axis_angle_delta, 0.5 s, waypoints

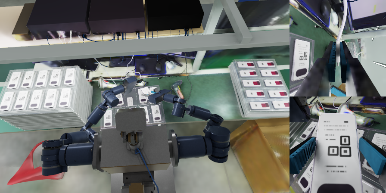R 467 -96 133, 55 60 -57, 52 -79 -33, 62. L 570 -46 158, 54 -77 -35, 5 -38 92, 6. Camera -197 -49 1278, 49 -1 -87, -6 -100 -2

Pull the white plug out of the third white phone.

right position: 4.9 9.7 -5.6; rotation: -0.57 0.15 -0.81 21.4; gripper: 4.6
left position: 2.4 -4.7 8.4; rotation: -0.51 0.77 0.39 0.2; gripper: 0.0
